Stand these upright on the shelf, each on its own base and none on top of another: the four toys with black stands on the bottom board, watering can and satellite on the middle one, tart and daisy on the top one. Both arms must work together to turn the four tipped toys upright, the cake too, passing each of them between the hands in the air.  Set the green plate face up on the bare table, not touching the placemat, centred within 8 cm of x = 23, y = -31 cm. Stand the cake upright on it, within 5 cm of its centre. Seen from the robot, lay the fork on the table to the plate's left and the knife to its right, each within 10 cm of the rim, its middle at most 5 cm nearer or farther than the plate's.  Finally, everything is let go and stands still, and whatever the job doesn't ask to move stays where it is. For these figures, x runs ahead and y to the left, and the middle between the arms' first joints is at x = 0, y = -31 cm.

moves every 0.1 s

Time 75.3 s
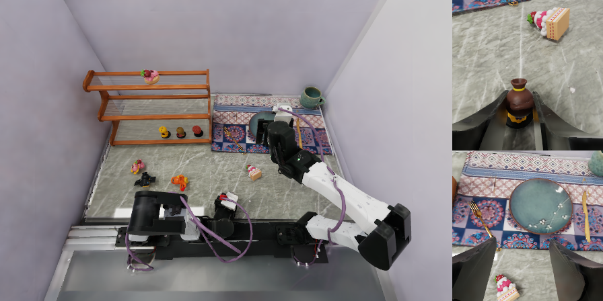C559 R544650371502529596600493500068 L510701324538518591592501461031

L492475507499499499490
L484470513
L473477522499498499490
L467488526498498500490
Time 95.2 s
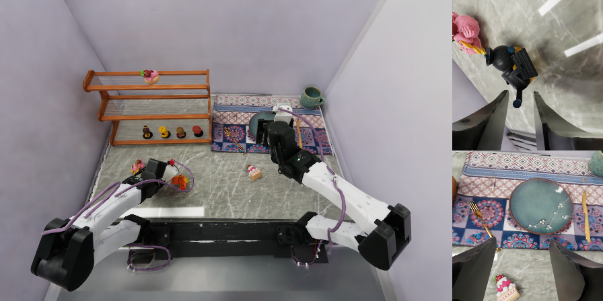C559 R544650371502529596600493499068 L418705336470582549561556444033

L500499501501500499467
L500499501501500499467
L500499501501500500480
L500499501500500500486
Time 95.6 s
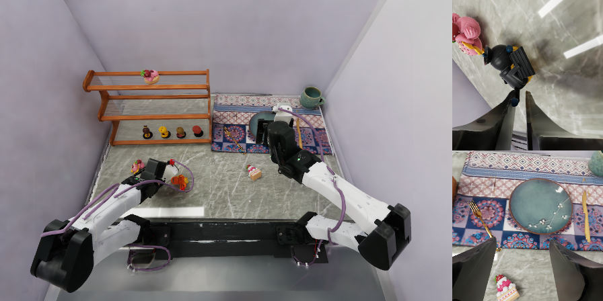C559 R544650371502529596600493499068 L418704336471582550561556444015

L499500500500500500486
L499500500500500500486
R490500501499499503500 L499493500
R480500503497497506500 L500486500
R466499505496494511500 L500476500
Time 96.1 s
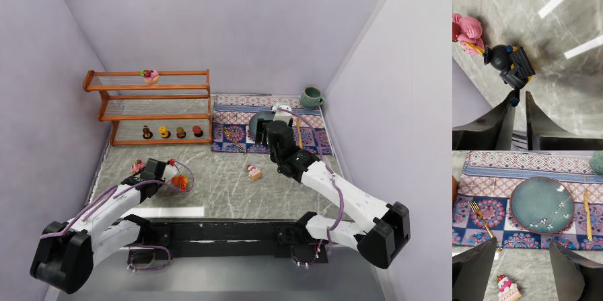C559 R543651372502531595600495499068 L418703336471581550561556444015

R455497506494491515500 L501468501
R453495504495490516500 L500470499
R451496503494489518500 L504474498499503499490
R449497502493489519500 L507479498500505498490
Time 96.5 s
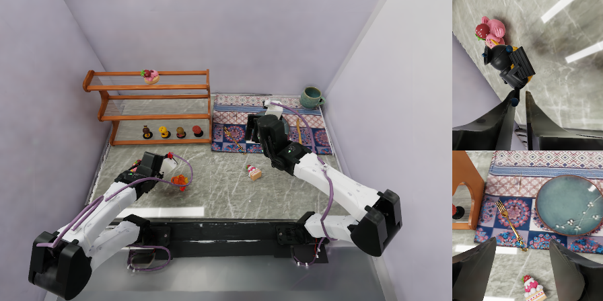C559 R531651375491535593599509507068 L419693338473580553561557445015

R451498502493489518500 L510482500501506498490
R448497502493489518500 L516484506504509496490
R447497501493489518500 L521485511506512494490
R449495501494489518500 L522487513507512493490
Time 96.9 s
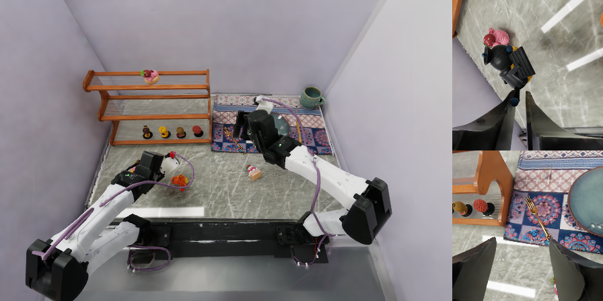C559 R518652376478539589596524514068 L423689339480579558558557442015

R447493501494489519500 L526485518510513492490
R446491502494488520500 L530483522512514491490
R448487503495489520500 L529484522512514491490
R445486503495488521500 L531483523513515490490
